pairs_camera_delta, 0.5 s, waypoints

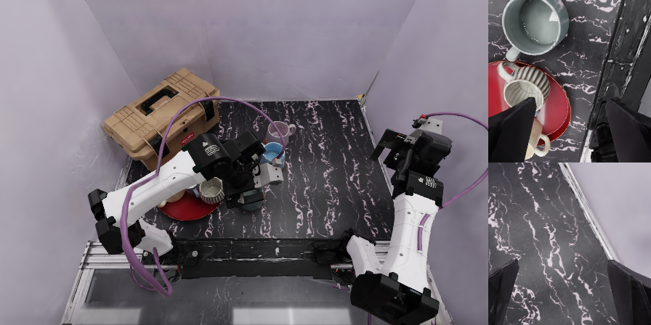R 473 -27 701, 41 -45 80, 90 37 -25, 91. L -16 91 666, 35 42 83, 15 86 -50, 70. Camera 852, -3 -51 -86

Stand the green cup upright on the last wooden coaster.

done
